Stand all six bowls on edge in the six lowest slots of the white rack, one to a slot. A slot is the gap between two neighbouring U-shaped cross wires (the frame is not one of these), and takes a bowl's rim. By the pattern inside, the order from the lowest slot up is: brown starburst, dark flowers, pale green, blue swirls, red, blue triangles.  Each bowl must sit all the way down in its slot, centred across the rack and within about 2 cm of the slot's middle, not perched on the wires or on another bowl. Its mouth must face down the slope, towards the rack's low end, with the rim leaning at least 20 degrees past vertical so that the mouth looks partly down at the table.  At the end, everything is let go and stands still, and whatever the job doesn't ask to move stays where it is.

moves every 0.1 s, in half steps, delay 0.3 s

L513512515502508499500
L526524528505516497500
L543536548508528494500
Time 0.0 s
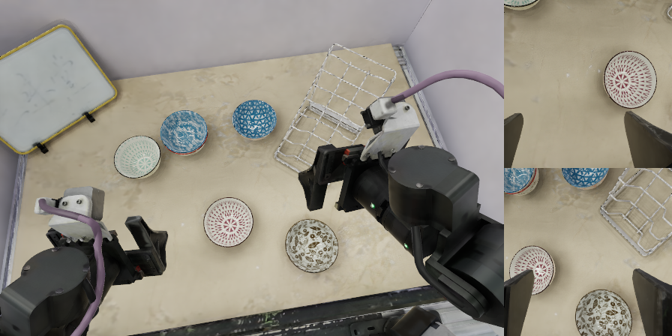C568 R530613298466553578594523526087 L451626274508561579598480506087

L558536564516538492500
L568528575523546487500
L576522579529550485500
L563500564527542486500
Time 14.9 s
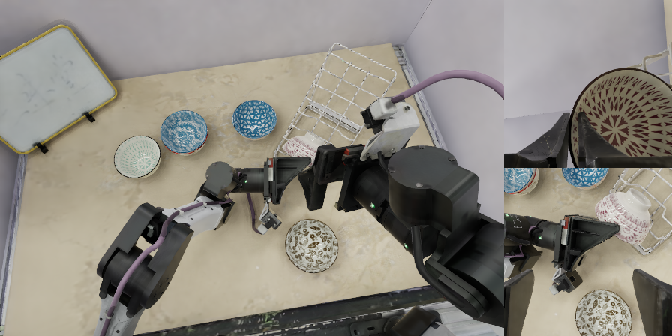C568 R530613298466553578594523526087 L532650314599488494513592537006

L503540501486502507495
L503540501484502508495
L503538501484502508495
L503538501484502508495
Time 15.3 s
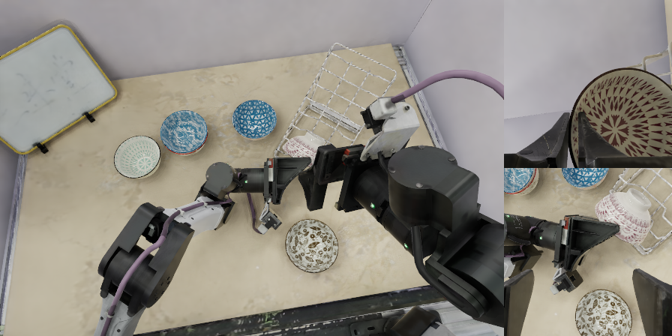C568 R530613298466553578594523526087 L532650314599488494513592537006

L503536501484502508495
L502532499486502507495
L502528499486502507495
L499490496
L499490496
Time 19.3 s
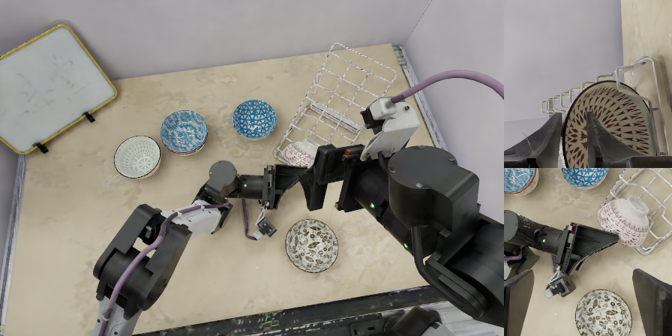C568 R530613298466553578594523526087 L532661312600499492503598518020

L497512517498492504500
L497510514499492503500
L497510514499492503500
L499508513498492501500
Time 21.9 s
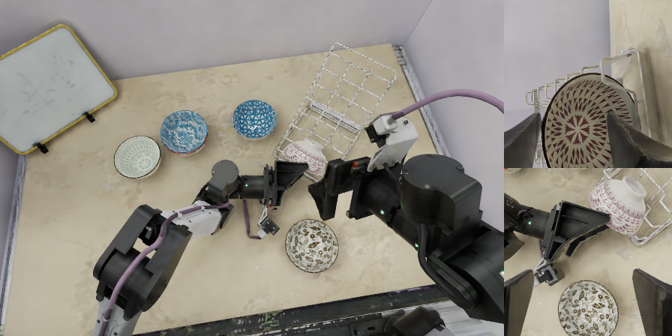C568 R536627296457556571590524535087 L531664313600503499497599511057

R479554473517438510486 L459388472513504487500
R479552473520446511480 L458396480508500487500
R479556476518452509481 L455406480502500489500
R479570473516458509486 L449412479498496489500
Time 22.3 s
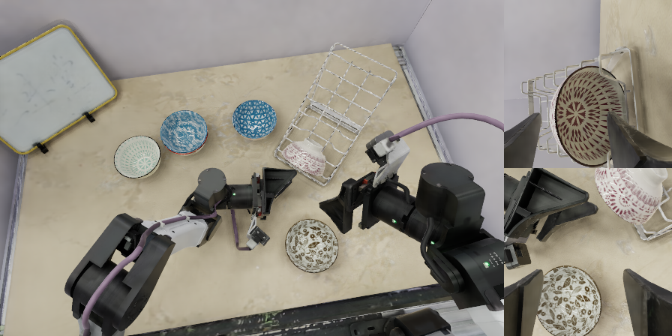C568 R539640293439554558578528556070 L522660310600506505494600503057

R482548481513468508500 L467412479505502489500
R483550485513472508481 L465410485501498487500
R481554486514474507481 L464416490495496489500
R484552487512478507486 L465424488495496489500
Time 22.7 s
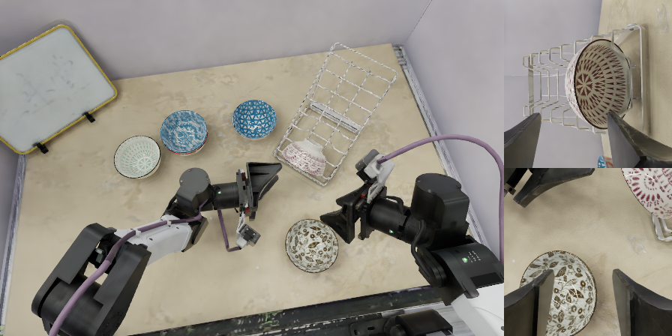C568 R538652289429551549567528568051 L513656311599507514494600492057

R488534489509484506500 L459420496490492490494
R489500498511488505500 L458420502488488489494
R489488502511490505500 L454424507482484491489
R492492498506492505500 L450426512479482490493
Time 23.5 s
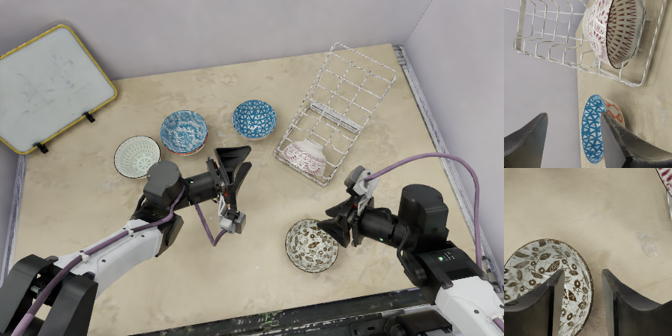C568 R537660288424547545561525576032 L497648319592513537502593462043

R498502494 L458424524478478489500
R499502496 L460412530481478486500
L460408530482478488500
L461408531484478487500
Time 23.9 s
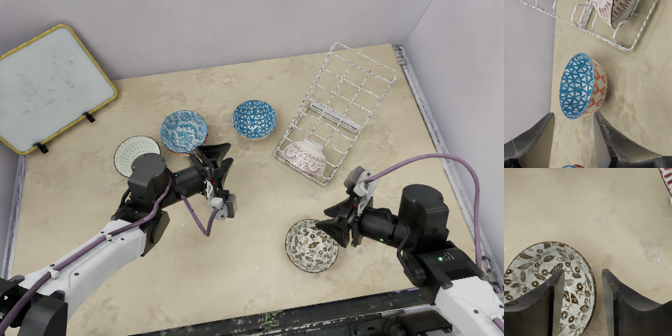C568 R536660287422545544558525577032 L487651323583525549511580441032

L460412530482478488500
L460416530482478488500
L460418527481476486500
L459418525481476486500
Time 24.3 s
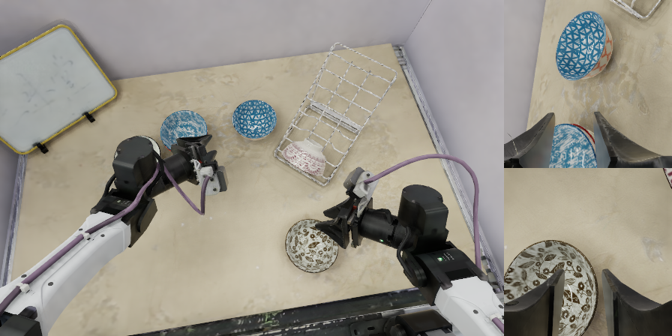C568 R536660287422545543558525578032 L477648328573535559524567430032

L456422520484476487500
L455426519484476487500
L451438507484474487500
L449446496484472487500
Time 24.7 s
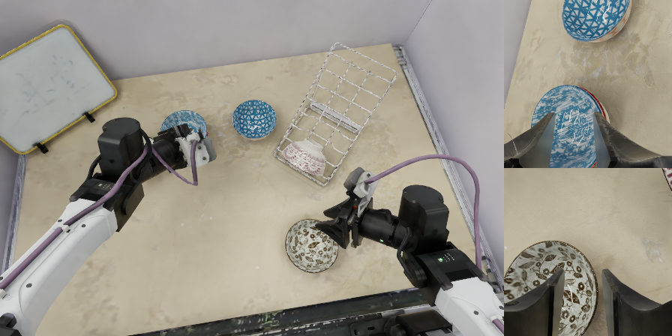C568 R536659287422545543558525578032 L466647332560547564540552424032

L448460484487472487500
L446464481488470486500
L471446493504482488500
L479458495508486487500
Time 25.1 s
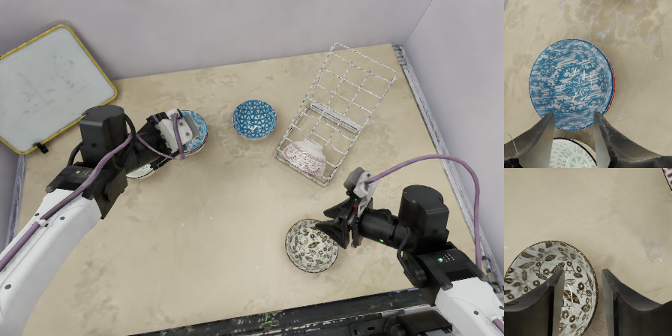C568 R536659287422545543558525578032 L454651330546561565556536426032

L488474493511490488500
L487488492511490488500
L496484498514494488500
L502474511519498489500
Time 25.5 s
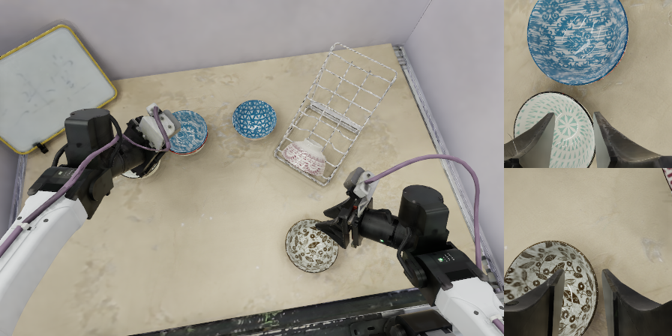C568 R536659287422545543558525578032 L445653327535568565569529433032

L511462519525502488500
L514460524528506488500
L516456530530508487500
L518448534533508488500
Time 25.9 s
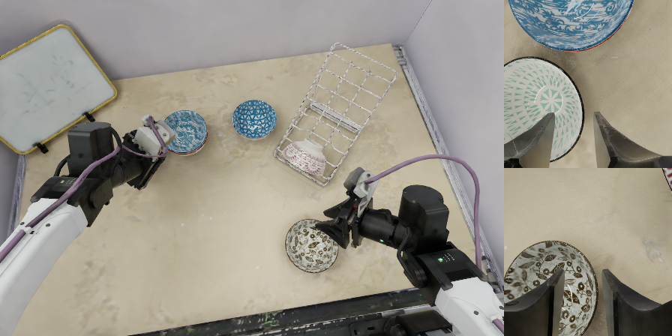C568 R536659287422545543558525578032 L440661321528574561575523438032

L520446537534510489500
L522448536532510490500
L522448536532512490500
L522448536531512489500
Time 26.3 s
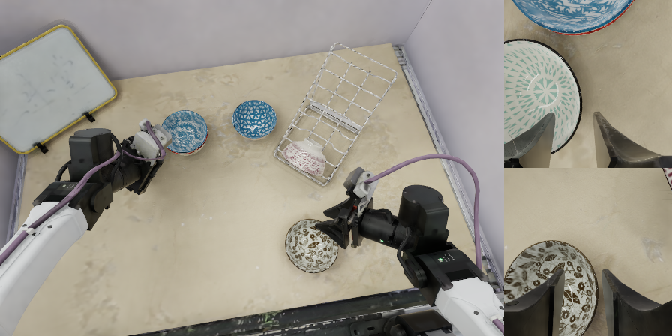C568 R536659287422545543558525578032 L438665320526575561578521441032

L525448536531512489500
L527444537531514489500
L529442539534514489500
L531442539532516490500
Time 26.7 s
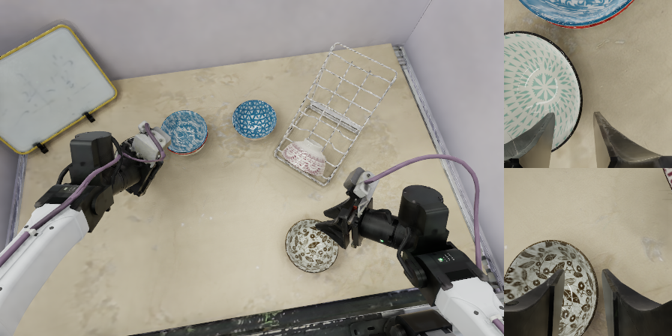C568 R536660287422545543558525577032 L437666319524575561579521443032

L530442537532516490500
L531438539532516490500
L530440537532516490500
L528446534528516491500
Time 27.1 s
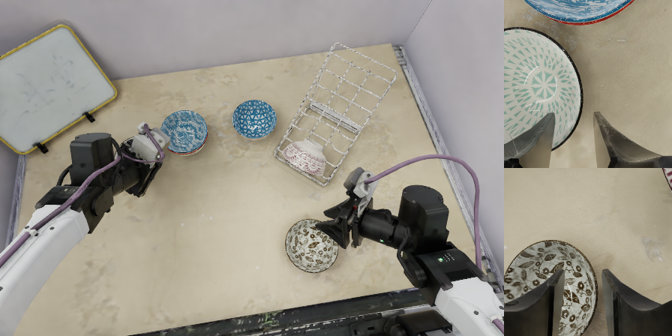C568 R536660287422545544558525577032 L437666319524575562580521443032

L524458528522514493500
L517474522515510494500
L510488515511506498500
L504494509506504498500
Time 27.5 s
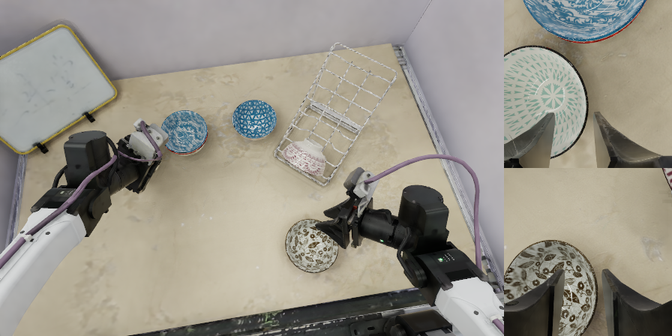C568 R536660287422545544558525577032 L439661322529568568578524442032

L501500504
L497504499
L499506498
L498506497
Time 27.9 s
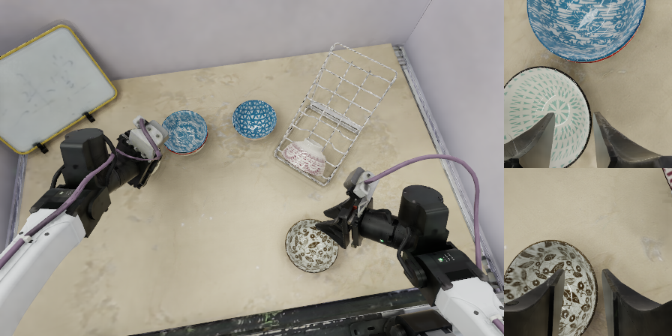C568 R536660287422545544558525577032 L441658324533563570576526441032

L498506497
L498506497
L498506497
L498506497
L498506497
L498506497
R501518502 L499506498
R500532500 L499506498
R501540502 L499506498
R501534504 L498506497
R499520513508498502500 L497504499
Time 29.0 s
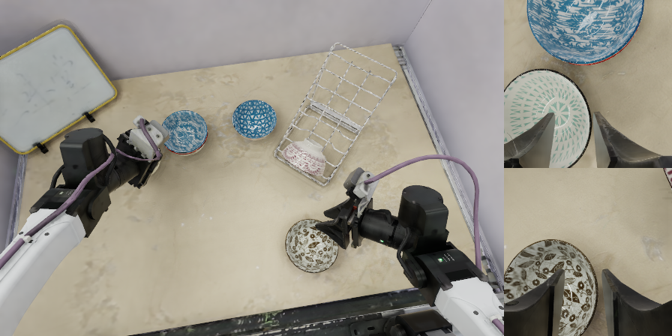C568 R536662286422546543558526577032 L441658324533563570576526441032

R498512516509498503500 L497504499
R498510516509498503500
R499508513508498502500
R497506509508498502500
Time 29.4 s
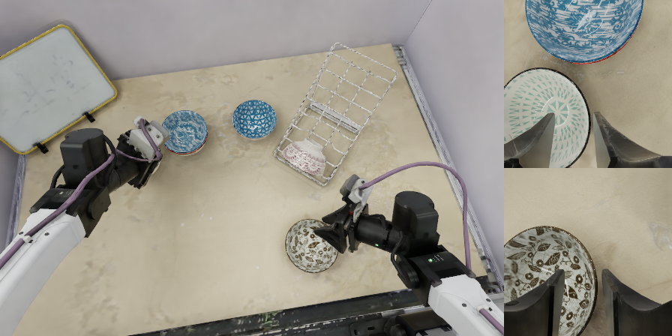C568 R536668285423547542558527576032 L441659324533564570576525441032

R497508509508498502500
R496506508507498503500
R497502507506498501500
R496496508506498501500
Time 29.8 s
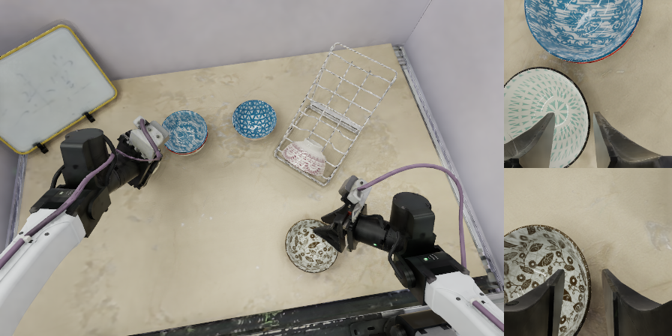C568 R536670286423547543559527577032 L441659324533564569576525441032

R496494508506498501500
R497494507506498501500
R498494508
R499496506
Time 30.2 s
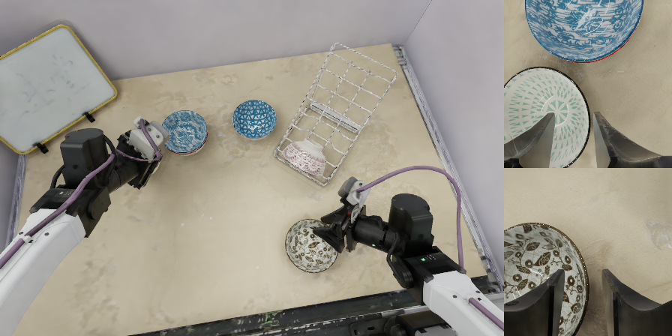C568 R536671286423547543559527577032 L440659324533564570576525441032

R498496504
R498498501
hold
hold
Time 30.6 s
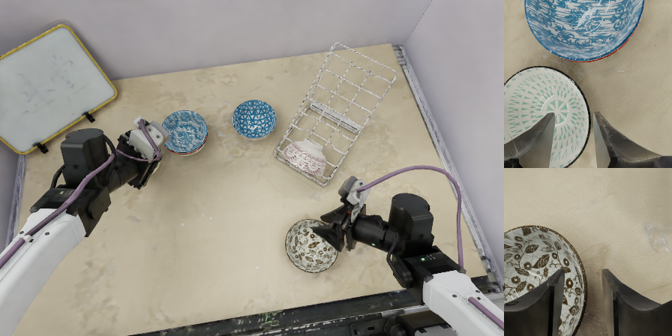C568 R536671287423546544559526577032 L440659324533564569576525441032

hold
hold
R497498499501498502468
R497498499499498503468
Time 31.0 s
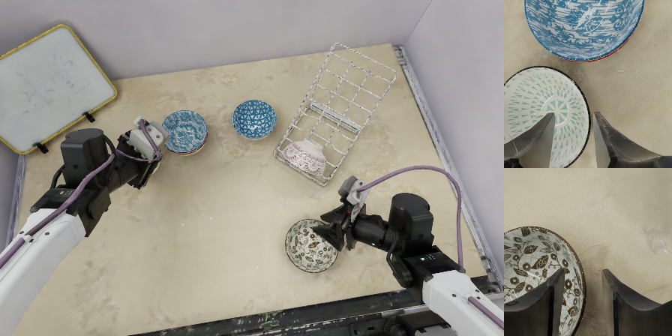C568 R536671287423546544558525577032 L440659324533564569576525441032

R497498499499500503479
R500500500500500500494
R503502501499502498495
R503502501499502498494
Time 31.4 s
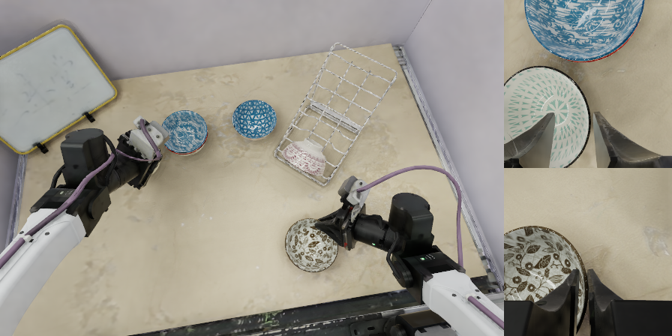C568 R536670287422545543557525578006 L440659324533564569576525441032

R502472499
R503442498
R500416507508502490495
R498396518520500484495
R498400526531500474495
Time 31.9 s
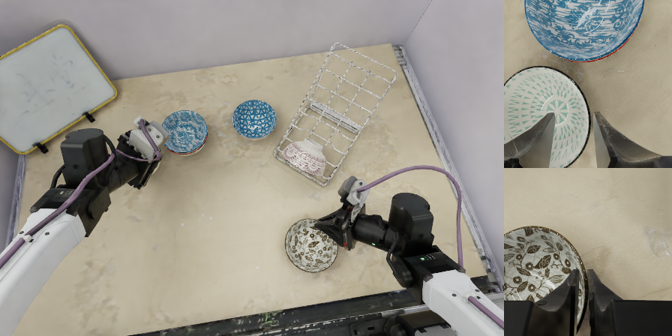C568 R536669286422545543557526578006 L440659324533564569576525441032

R497412521534500468495
R503422522536502464495
R506420527539504461495
R510416532543506464495
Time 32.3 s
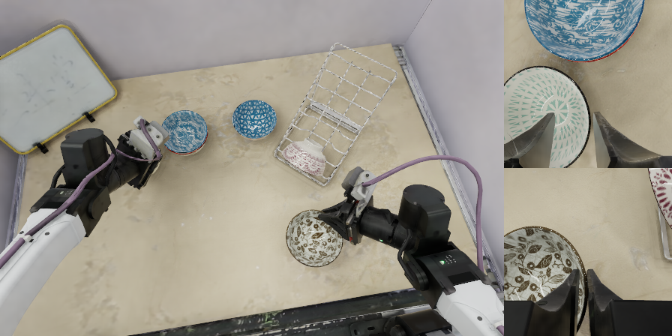C568 R535654289425546548557510581006 L440659324533564569576525441032

R512412535547506463495
R513408537549506465495
R514404539550506464495
R513400540553506464495
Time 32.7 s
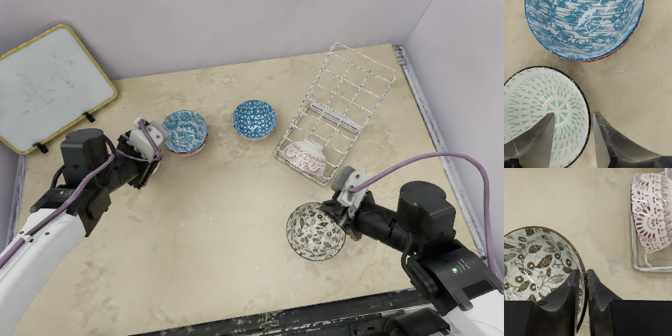C568 R534645292432550554555487582006 L440659324533564569576525441032

R512398543555506463495
R511398545555506463495
R513396547556508465495
R512398550556508465495
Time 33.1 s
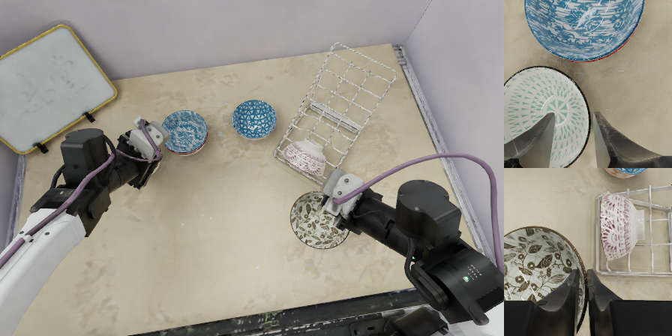C568 R534636295440549562549461578006 L440659324533564569576525441032

R510400551556508465495
R508398555557506466495
R508392558560506467495
R504388560564506469495
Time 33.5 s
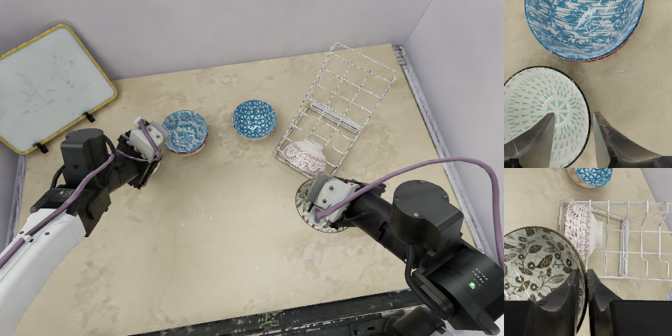C568 R535628300447547571538439569006 L440659324533564569576525441032

R501386562566506469495
R499388563566506469495
R499390563566506469495
R502396564565506471495
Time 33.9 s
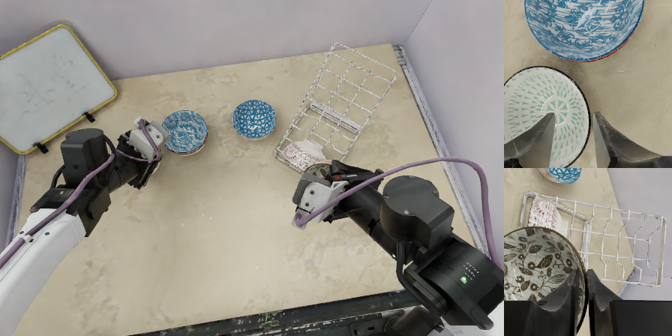C568 R535623306454543578523421557006 L440659324533564569576525441032

R502402564565504471495
R502418559562504467495
R504434555561504466495
R507456549556504465495
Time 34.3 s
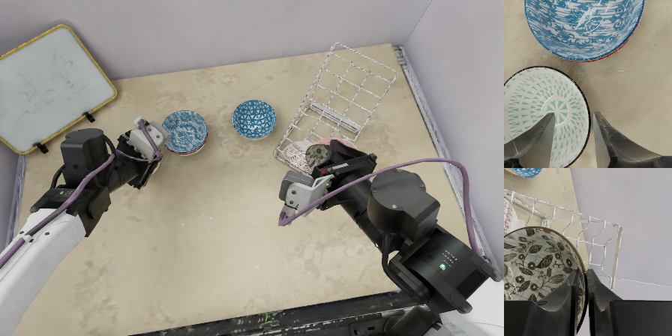C568 R533617314458534584506408540006 L440659324533564569576525441032

R508466543551504465495
R512456533545506477495
R512454528541506482495
R513452523537506487495
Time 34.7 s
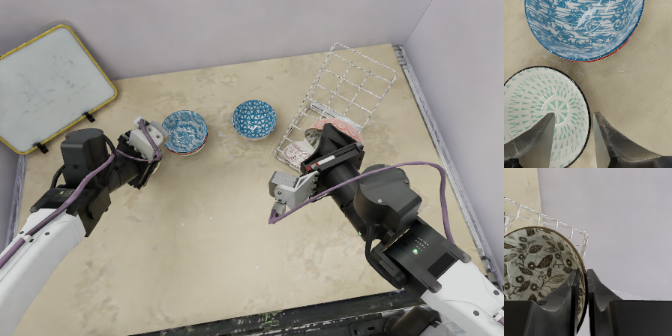C568 R531619320460527587485404523006 L440659324533564569576525441032

R513456523534506489495
R512466518528506491495
R510468515525506495495
R509468513524506496495
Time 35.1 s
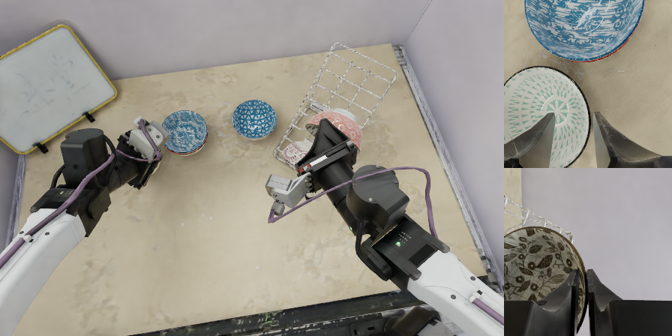C568 R531620323460522589474404513006 L440659324533564569576525441032

R509468513524506496495
R509468513522506497495
R511462509520506501495
R513458508519508504495
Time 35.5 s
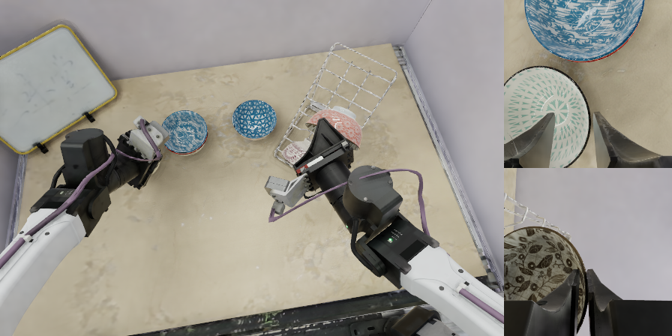C568 R531622325461522589468406509006 L440659324533564569576525441032

R513456505519508506495
R513456505519508506495
R513460505516508506495
R513460505516508506495
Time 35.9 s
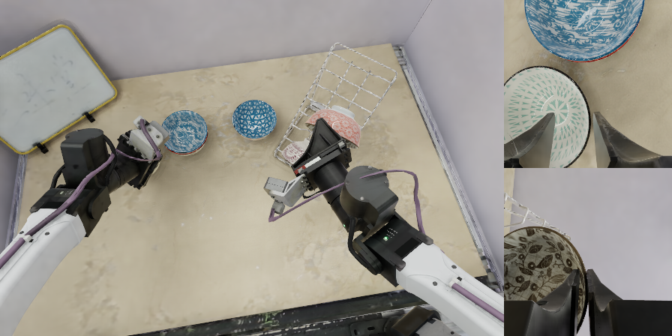C568 R530623325461521590466406507006 L440659324533564569576525441032

R513462505514508507495
R511468505512506507495
R508478502508504504495
R504488499
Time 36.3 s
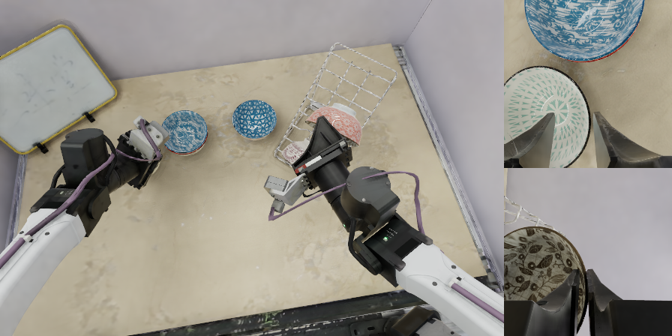C568 R531620326462517591467406504006 L440659324533564569576525441032

R502494499
hold
hold
hold
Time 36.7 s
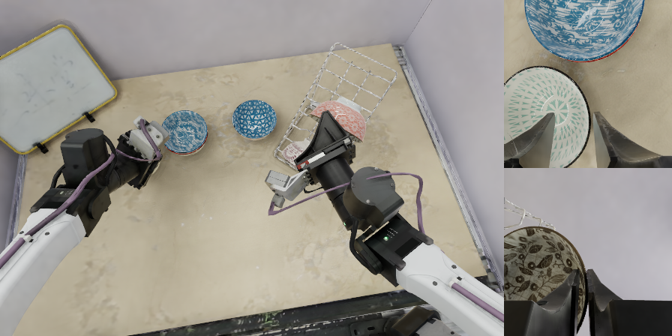C568 R532618326464513592469405501006 L440659324533564569576525441032

R490506507500502507495
R480512516502504513495
R471530525500504514495
R464548529498502516495
R460556523503500512495
R462554516512498511495
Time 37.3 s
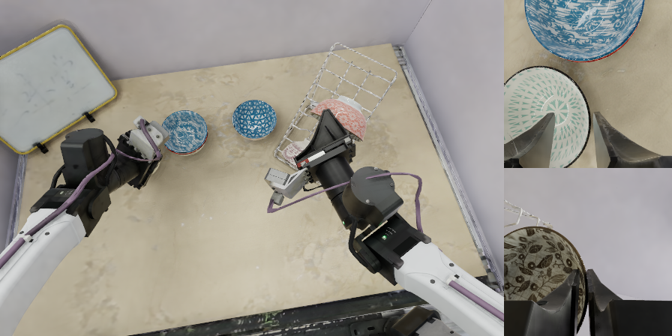C568 R532619328466511593471404501006 L440659324533564569576525441032

R474558508512498504495
R483560504511496498495
R491546501509496496495
R491536501511496498495
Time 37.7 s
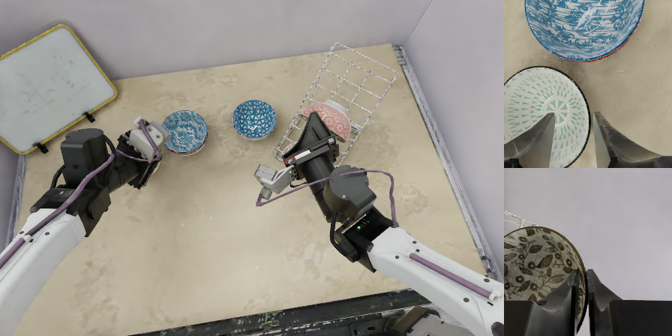C568 R528630332466511593473404501006 L440659324533564569576525441032

R489532495509498496495
R486532490507500496495
R488522489
R487520487
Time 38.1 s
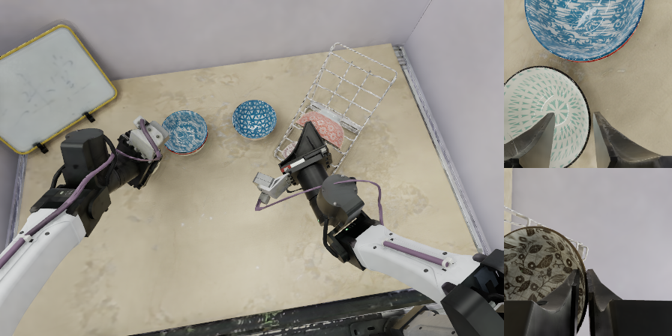C568 R527638332466509594470405498006 L440659324533564569576525441032

R485524488499498498495
R485528488
R482534488495496496495
R482534488494496495495
